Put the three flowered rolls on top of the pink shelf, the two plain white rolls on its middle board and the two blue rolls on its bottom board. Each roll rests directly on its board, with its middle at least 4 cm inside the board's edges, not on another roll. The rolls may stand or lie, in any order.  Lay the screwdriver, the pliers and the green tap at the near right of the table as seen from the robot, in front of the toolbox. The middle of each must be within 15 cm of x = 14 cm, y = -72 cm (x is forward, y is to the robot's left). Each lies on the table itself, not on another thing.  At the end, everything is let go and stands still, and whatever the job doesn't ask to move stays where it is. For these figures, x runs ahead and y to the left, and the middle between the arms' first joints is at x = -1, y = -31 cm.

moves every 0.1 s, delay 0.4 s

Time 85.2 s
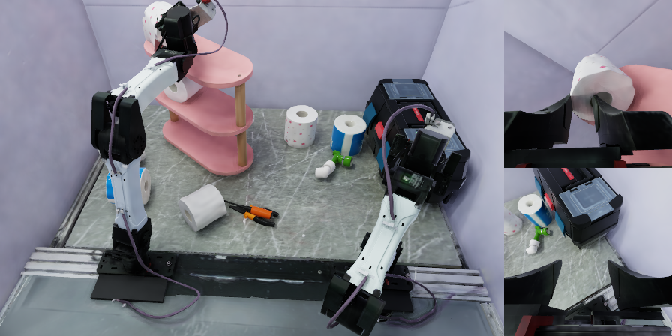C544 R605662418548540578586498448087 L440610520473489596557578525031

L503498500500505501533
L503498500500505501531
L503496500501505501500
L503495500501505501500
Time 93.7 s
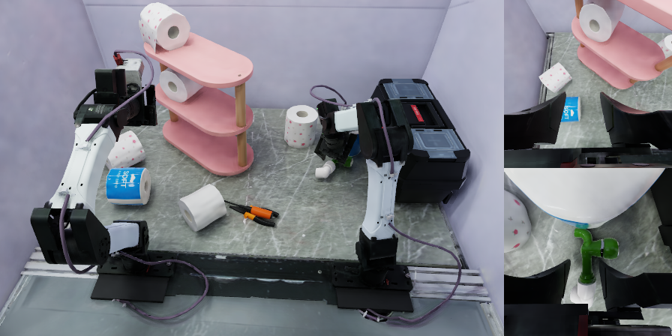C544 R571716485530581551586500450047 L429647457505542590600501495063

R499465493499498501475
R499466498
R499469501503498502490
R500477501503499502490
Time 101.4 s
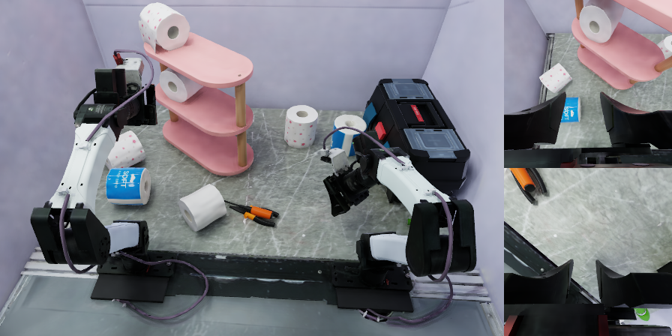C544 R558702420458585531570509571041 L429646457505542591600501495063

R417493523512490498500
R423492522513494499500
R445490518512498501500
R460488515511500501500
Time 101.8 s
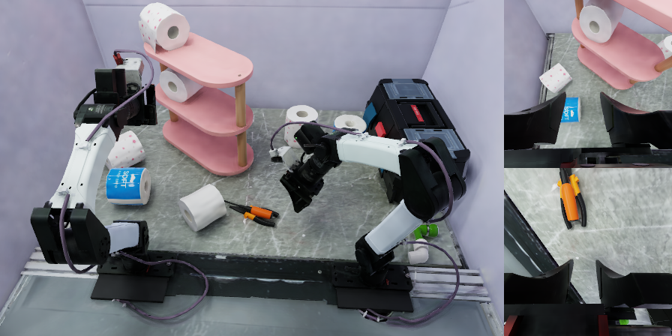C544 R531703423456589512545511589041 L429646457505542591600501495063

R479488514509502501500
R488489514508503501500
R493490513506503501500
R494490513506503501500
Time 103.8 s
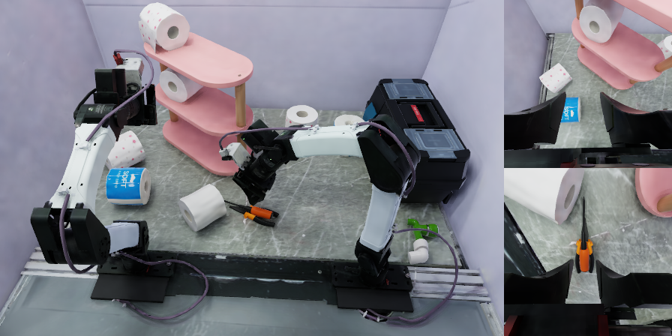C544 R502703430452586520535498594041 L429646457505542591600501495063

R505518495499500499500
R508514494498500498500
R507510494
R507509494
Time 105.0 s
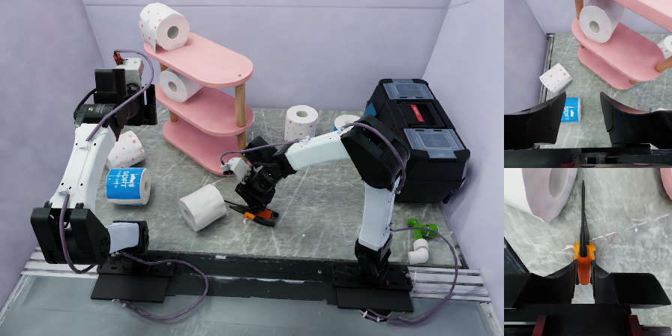C544 R504715429454587518535499594023 L429646457505542591600501495063

R504487497
R506494496
R505494497
R503493498
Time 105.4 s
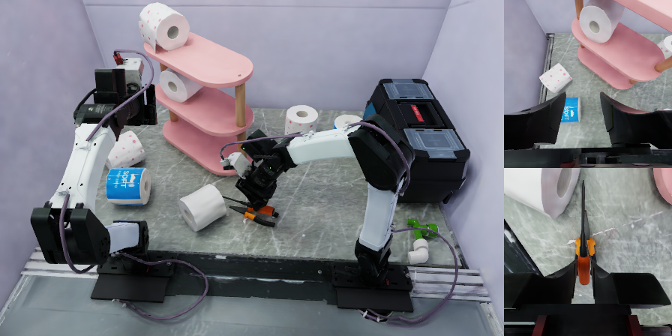C544 R504709429455588518535499594023 L429646457505542591600501495063

R502494499
R501496500
hold
hold
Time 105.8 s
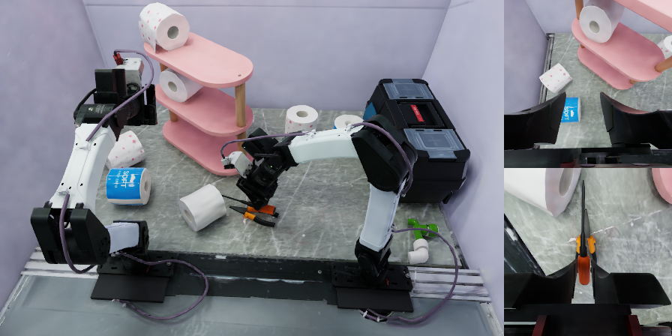C544 R505708428456588517535499594023 L429646457505542591600501495063

hold
hold
hold
hold
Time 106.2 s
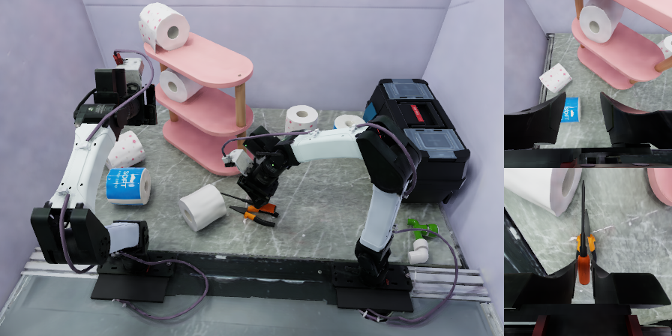C544 R505706428455587518535499594023 L429646457505542591600501495063

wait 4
R508500496497500500490
R517498491495500501490
R542497485491503503490
R566495480489507505490
R584497475487512505490
R588499472486515505490
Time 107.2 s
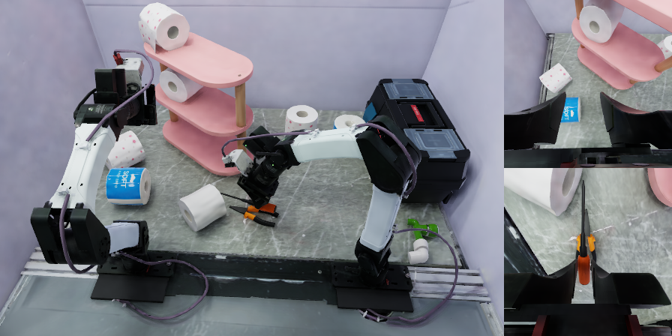C544 R506706428455588517534499594023 L429646457505542591600501495063

R586505469486518504490
R586511466485521502490
R586513465486527501490
R585513466488531500490
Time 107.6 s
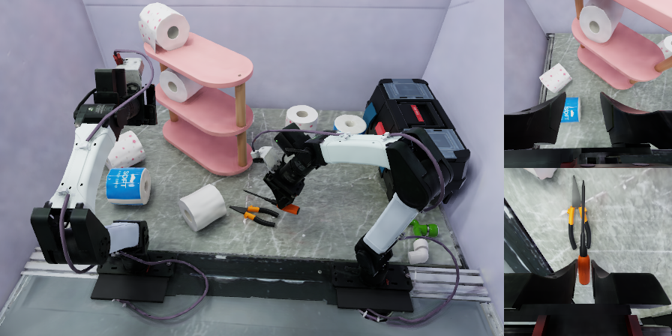C544 R525703425452586518545507589023 L429646457505542591600501495063

R584512466492536497490
R582511466494538495490
R576512465497538493490
R573514464499537490490
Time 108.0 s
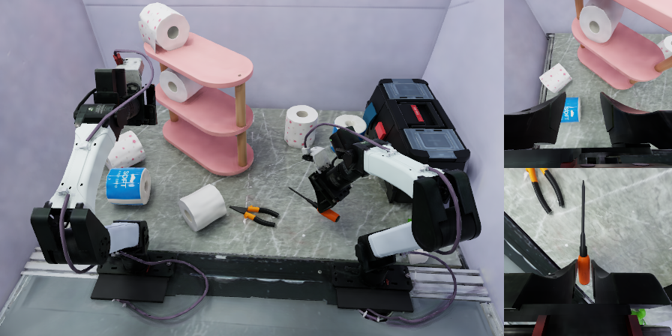C544 R554703421457586527570513570023 L429646457505542591600501495063

R558515467499530490490
R546515471500524490490
R527520482499514494490
R514527489499508497490
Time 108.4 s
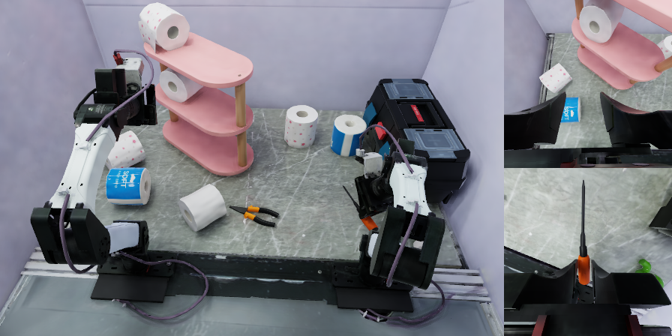C544 R583704415480587545595507529023 L429646457505542591600501495063

R505532496
R502532499500501500490
R501527499500501501490
R501523499499501501490
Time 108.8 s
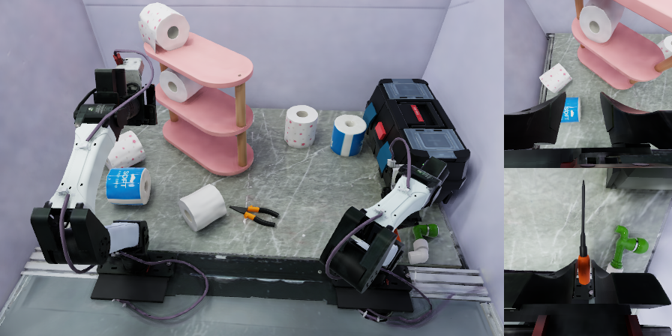C544 R598706408503586550600496501023 L429646457505542591600501495063

R499516498
R497512498498500503490
R496509497498500503522
R497508497498500503522
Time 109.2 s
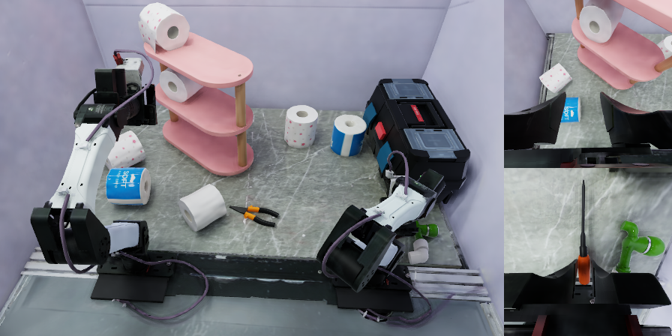C544 R598715407504587549600496500023 L429646457505542591600501495063

R497508497498500503521
R496507497498500503500
R496507497498500503500
R496507497
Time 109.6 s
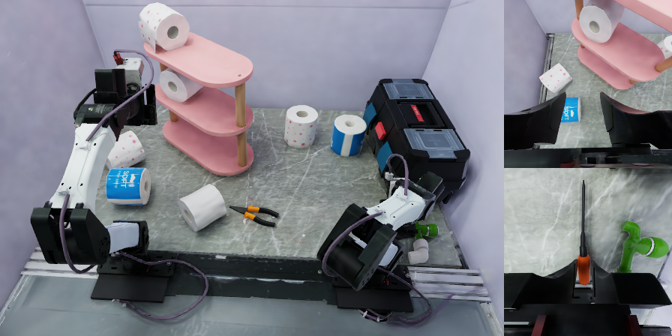C544 R598716407504587549600496500033 L429646457505542591600501495063

R497505498
R498503499
hold
hold
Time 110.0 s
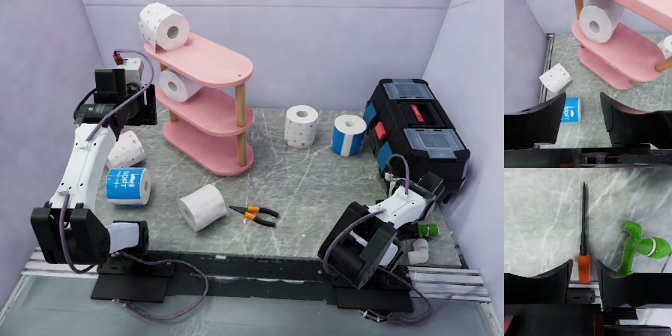C544 R598717407503587548600497500044 L429646457505542591600501495063

hold
R496494497499500502500
R492488494498500503500
R493475495498500503500
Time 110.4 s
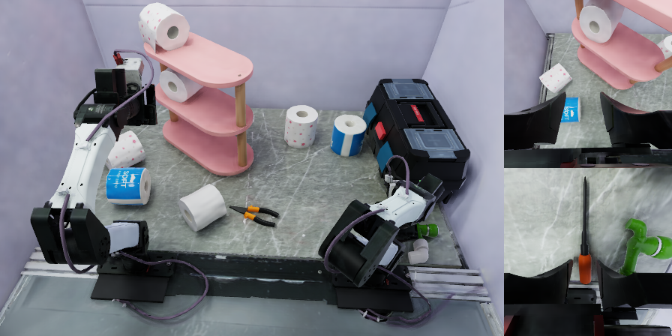C544 R597718406502588548600498500044 L429646457505542591600501495063

R495462498
R496458506502499501500
R492463509503498502500
R473475518503489507500
R457481527503480511500
R436484533500468513522
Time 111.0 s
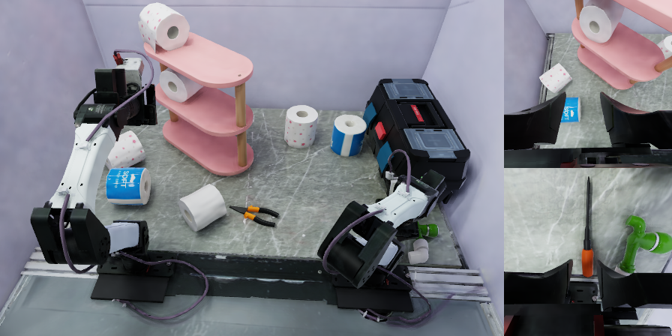C544 R597713405501589546600499500044 L429646457505542591600501495063

R424486535498462513522
R416485535497460508515
R414485535499461504500
R413486534501466500500
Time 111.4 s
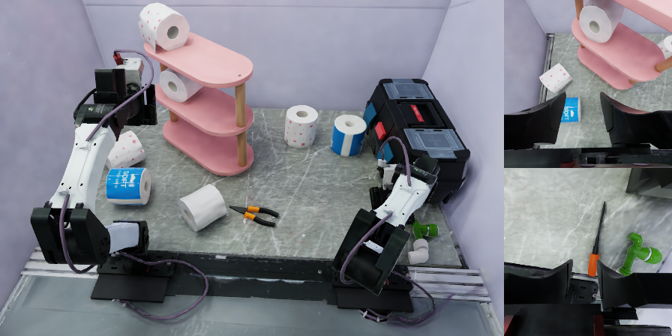C544 R589707411488587547598504517047 L429646457505542591600501495063

R413487534504470497500
R413489534507476494500
R413489534510479493500
R412489533512484493500
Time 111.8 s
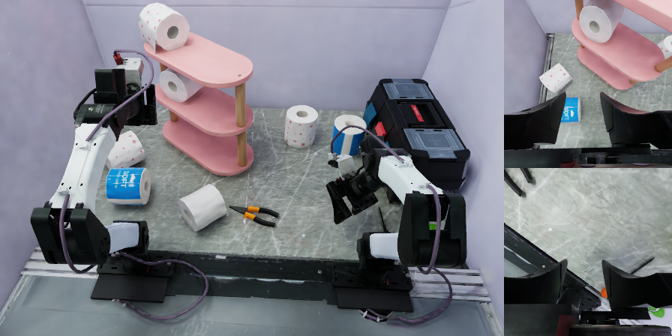C544 R562706417461589525576516563065 L429646457505542591600501495063

R412490530513487493500
R419491525512491494500
R425491521512493495500
R444490517510497498500
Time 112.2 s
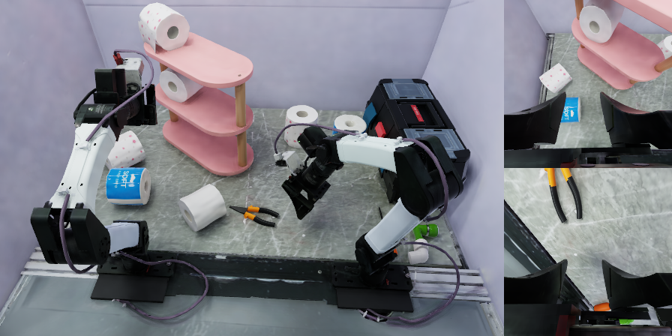C544 R535706423460591509550514586065 L429646457505542591600501495063

R458490513508499499500
R478490509506501500500
R488489508505502500500
R493490505504502500500
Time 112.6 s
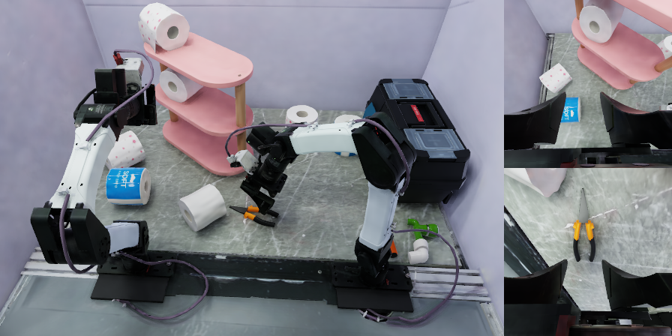C544 R509707428464593509535505594065 L429646457505542591600501495063

R494490505504502500500
R494490505503502501500
R494490504503502501500
R495491503503502500500
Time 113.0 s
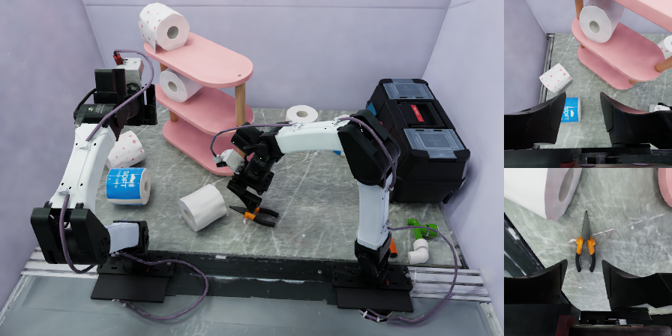C544 R503707429464593510533502594065 L429646457505542591600501495063

R497494501
R500497500
hold
R503501500
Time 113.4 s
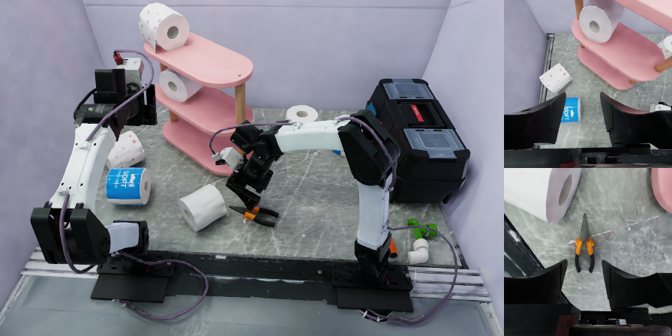C544 R502706430463592512534501594065 L429646457505542591600501495063

hold
hold
hold
R498507502501501502500
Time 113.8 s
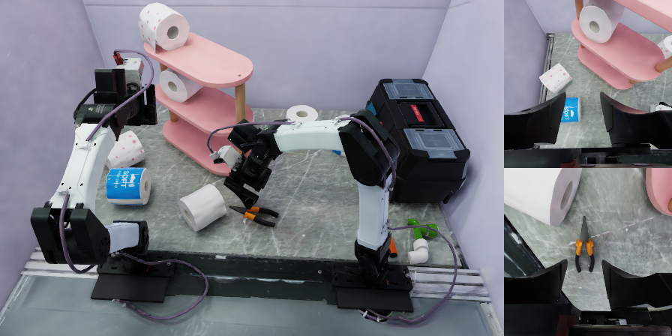C544 R501704430464592514535499594065 L429646457505542591600501495063

R496513504502501504500
R496524503502502504500
R499534501501502502500
R500536499
R500535500
R500530500500501501500
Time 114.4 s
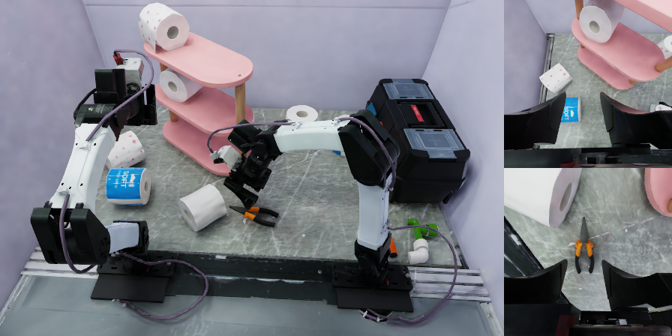C544 R501706431463592515535499594065 L429646457505542591600501495063

R500525500
R501518500500501500500
R502513498
R502509498
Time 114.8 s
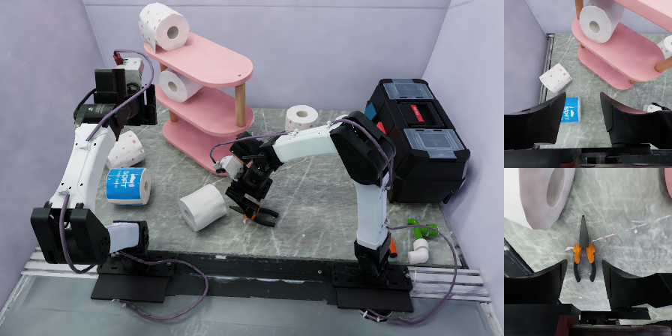C544 R502715430464592515536499593065 L429646457505542591600501495063

R503508499
R503508498
R503508498
R505508496498500498460
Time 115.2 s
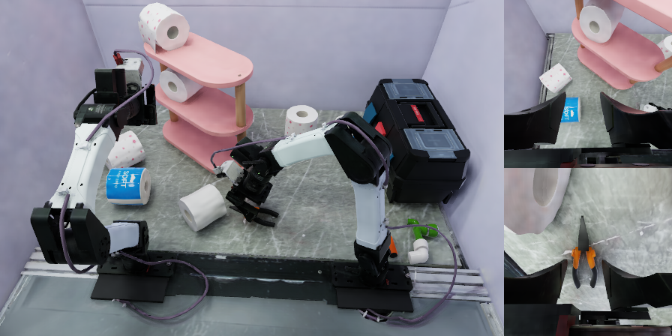C544 R501718430464592515537499593065 L429646457505542591600501495063

R506506496498500497460
R506493495497500497460
R508482493497499497460
R504472496498499498460
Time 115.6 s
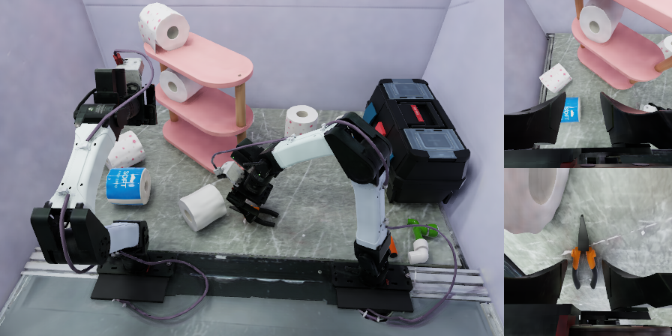C544 R502719430464592516537499593059 L429646457505542591600501495063

R499461500500499501460
R495462503501499503490
R493466504503499505490
R494474503502499505490
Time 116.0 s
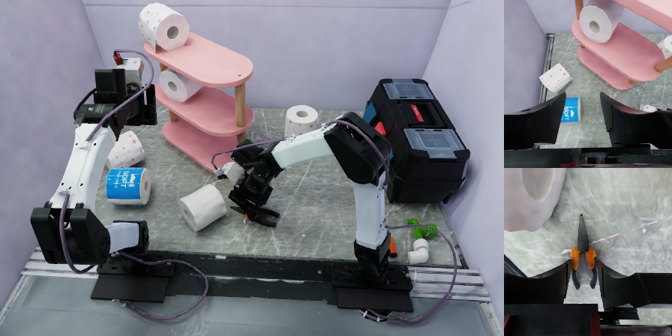C544 R503719429466593514537499593046 L429646457505542591600501495063

R495479501502499504490
R495481502502499504490
R494481502502499504490
R494482503502499504490
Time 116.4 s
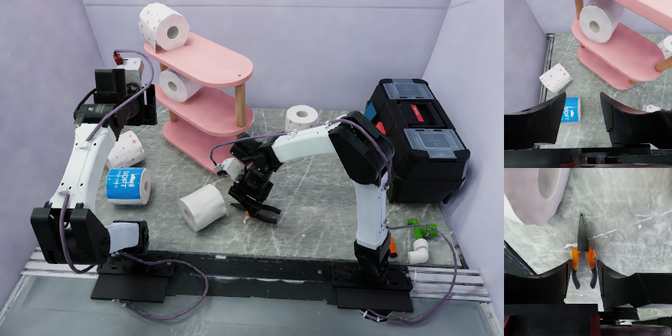C544 R503715429467594514537500593046 L429646457505542591600501495063

R494485503502499503490
R496492501
hold
R502503499
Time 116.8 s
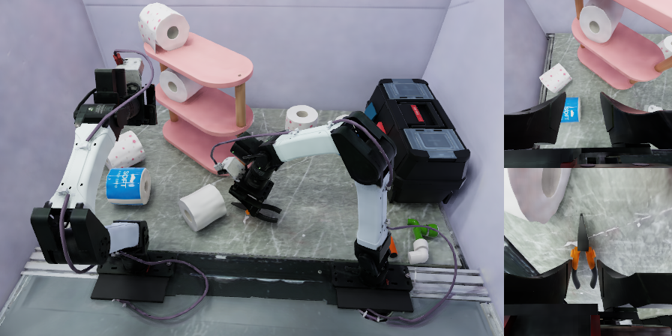C544 R504713429467593514537499593046 L429646457505542591600501495063

R502503500
R501503500
R500503500
R500503500
